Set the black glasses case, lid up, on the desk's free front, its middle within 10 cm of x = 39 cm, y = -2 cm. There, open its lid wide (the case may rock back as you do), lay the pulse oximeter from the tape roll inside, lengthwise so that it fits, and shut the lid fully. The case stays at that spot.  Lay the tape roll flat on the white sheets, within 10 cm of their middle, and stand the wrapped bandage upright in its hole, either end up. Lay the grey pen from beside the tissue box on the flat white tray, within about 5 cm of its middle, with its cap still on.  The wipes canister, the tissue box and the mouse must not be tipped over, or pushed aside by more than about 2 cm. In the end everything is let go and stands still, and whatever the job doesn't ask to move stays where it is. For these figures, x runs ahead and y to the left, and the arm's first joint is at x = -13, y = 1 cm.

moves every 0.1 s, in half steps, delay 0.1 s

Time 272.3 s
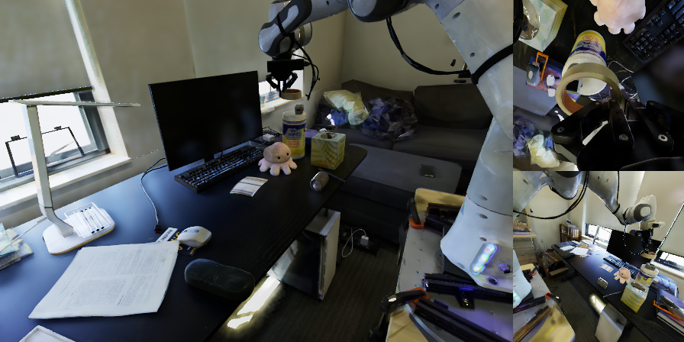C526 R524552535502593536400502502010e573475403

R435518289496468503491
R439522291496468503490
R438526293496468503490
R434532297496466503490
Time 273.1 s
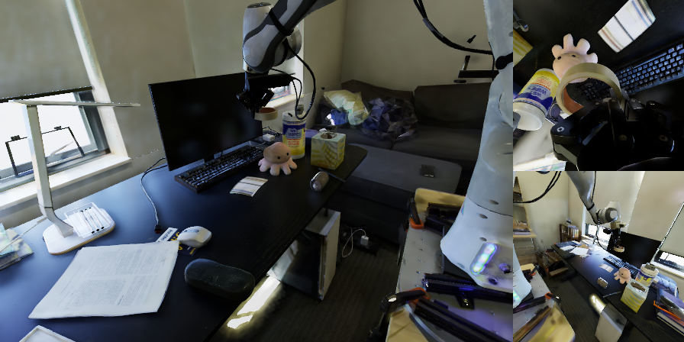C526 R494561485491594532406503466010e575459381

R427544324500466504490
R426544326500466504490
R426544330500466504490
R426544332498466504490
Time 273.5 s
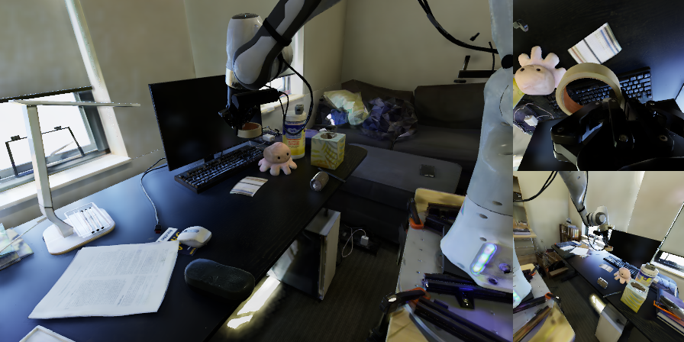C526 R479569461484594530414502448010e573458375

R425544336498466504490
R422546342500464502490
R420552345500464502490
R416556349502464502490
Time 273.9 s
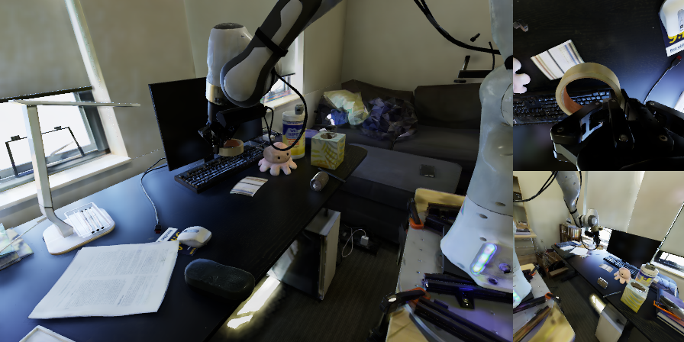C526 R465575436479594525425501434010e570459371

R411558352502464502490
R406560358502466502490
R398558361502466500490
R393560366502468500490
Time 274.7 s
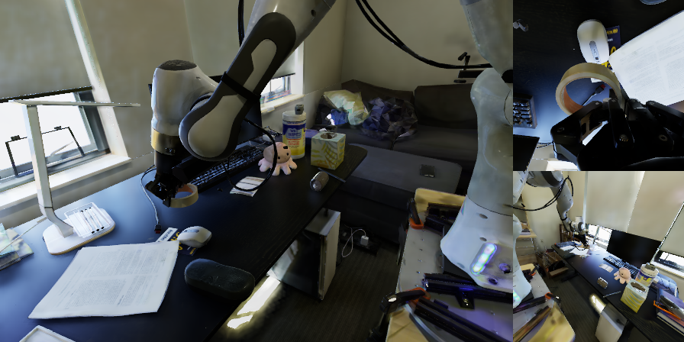C526 R435591392471594516451500413010e553471363

R379568371502476500490
R378570373502478498490
R378570373502478498490
R392582390502480498490
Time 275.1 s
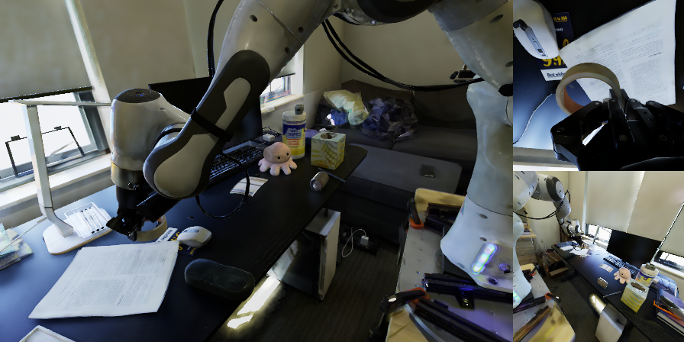C526 R419601371468594513462500408010e543485358

R408594408502484498490
R438596446502490498490
R459592473502494498490
R477578491
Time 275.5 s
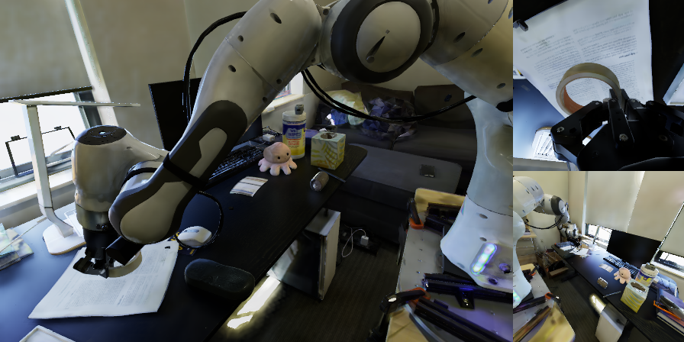C526 R408614358468594510468500405010e535502353

R484562496
R488536497
R492516497
R498510498
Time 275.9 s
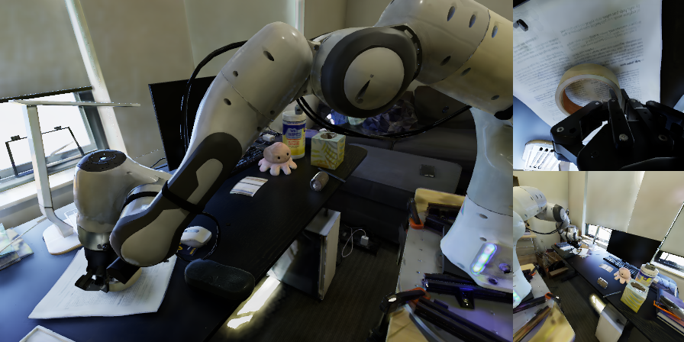C526 R405622357468594510469500405010e533511353

R502510496
R502510496
R504510497
R504510497500498498517
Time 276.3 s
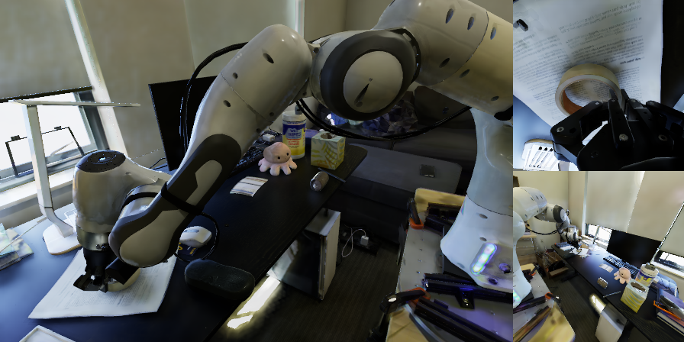C526 R405622357468594511469500405010e532512353

R504510497500498498517
R504508497500498500517
R500502496500500500508
R500498496
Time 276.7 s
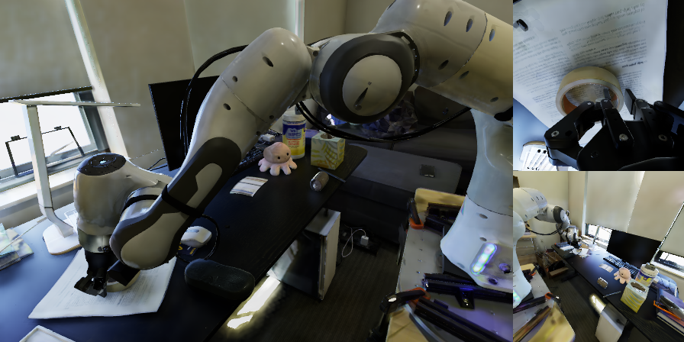C526 R405624358468594511470501405027e532512353

R500498496
R500496496
R500496496
R500498496
R500498496
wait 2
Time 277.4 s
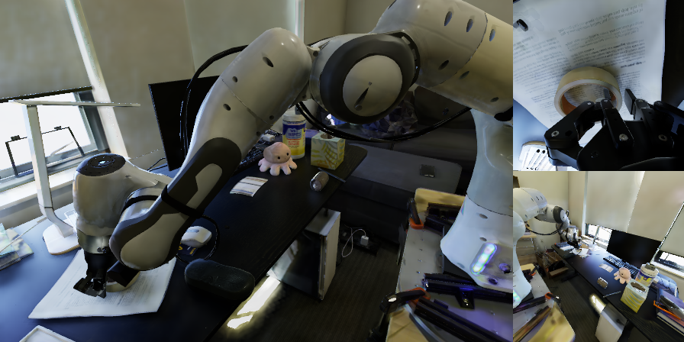C526 R405624357468594511470501405027e532513353

hold
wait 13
R502466502
R502432502
R517398512498504498500
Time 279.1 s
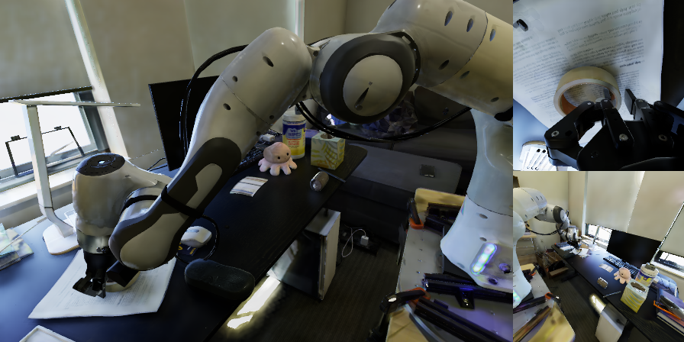C526 R405623357468594511470500405027e533511353

R536378520497508496500
R591398551492524487517
R636424579488536480517
R673452601485546478529
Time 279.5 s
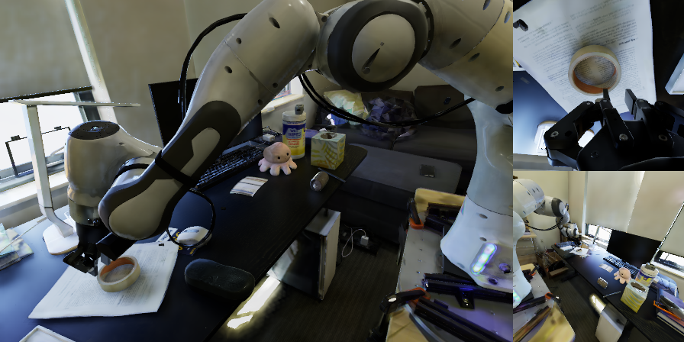C526 R406608361468594511463498407034e535501354

R692466610483550476519
R701470607483552478525
R699468601481552478515
R696466592480552479527
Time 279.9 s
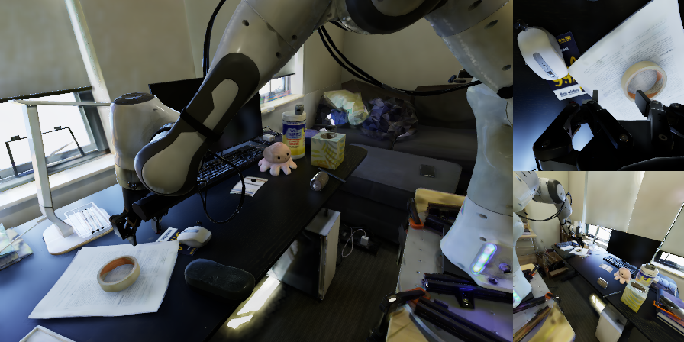C526 R427604381479597511440496420062e543484360

R693464590480550479519
R689464587480550479513
R685464587480550481500
R681468586480552483500
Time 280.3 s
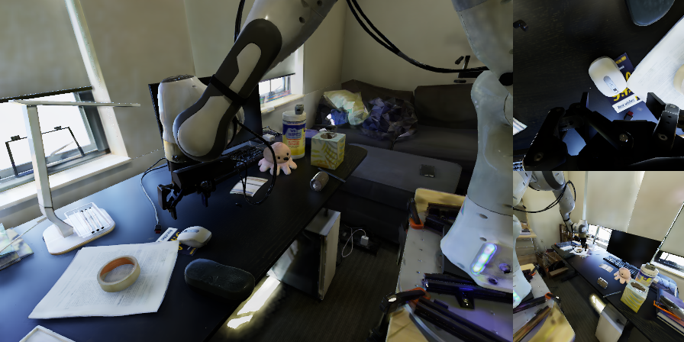C526 R453601398491599506420497440086e553471365

R677472588480552485500
R673476587477552489500
R669480587477550491500
R665484584476550495500
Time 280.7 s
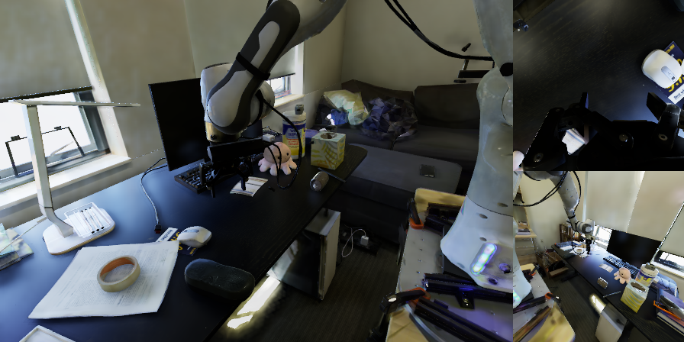C526 R478599416499600498406498466087e563464371

R661488584476548497500
R657492583474546501500
R655494585473546503500
R650496589473546505500
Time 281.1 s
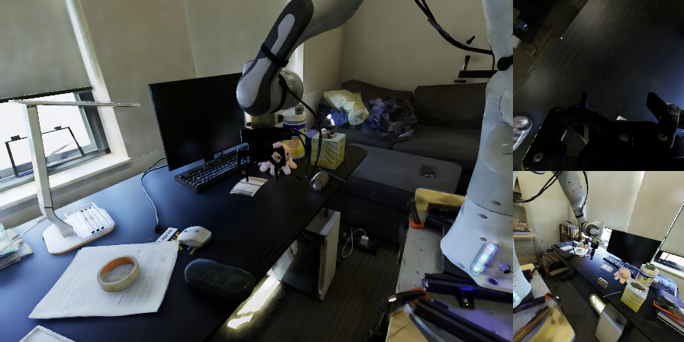C526 R502600432498599487400498495087e571460378

R648498590475546505500
R644498590475544507500
R640500591475544507500
R636502593475544507500
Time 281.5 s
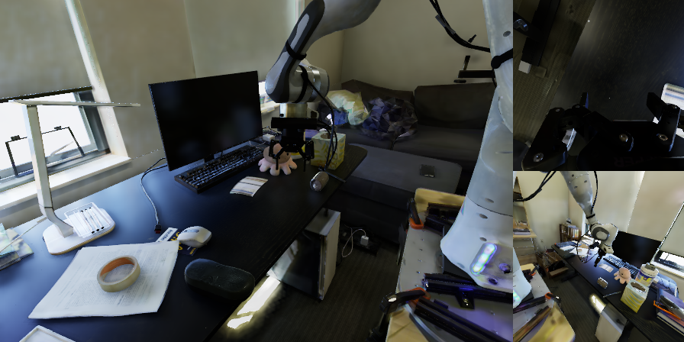C526 R527601449492597477403498524087e578459385

R631506596475544507500
R608510592479538506500
R586514585481532506500
R551514563485520504500
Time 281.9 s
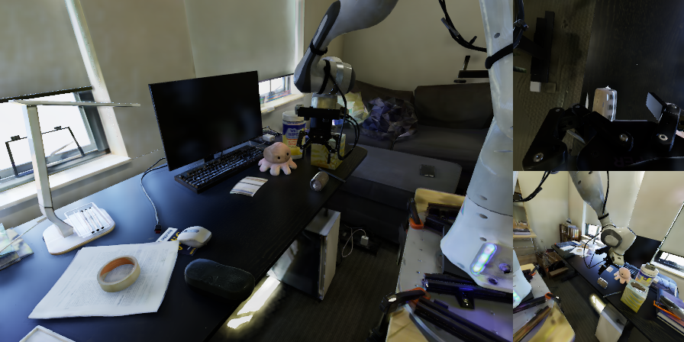C526 R550600462482594470413499549087e584460393

R525514543490510503500
R501510526494502503500
R488508515
R485504510496494502500
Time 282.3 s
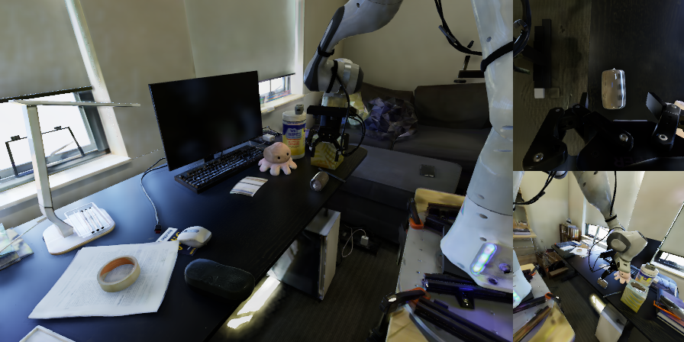C526 R557602468479592468417501556087e585463398

R487502508498494502500
R489502507498494502500
R489502507498494502500
R491502505
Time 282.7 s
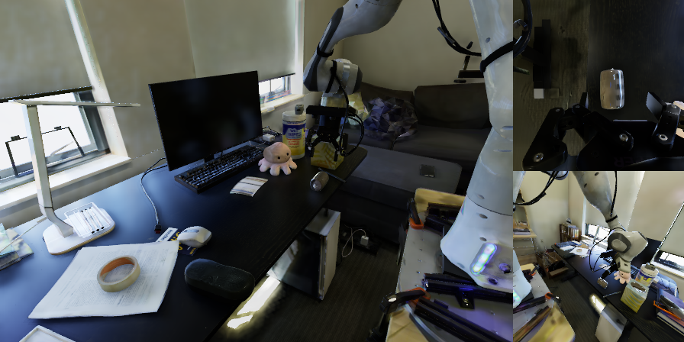C526 R556602468479592467417501556087e584464399

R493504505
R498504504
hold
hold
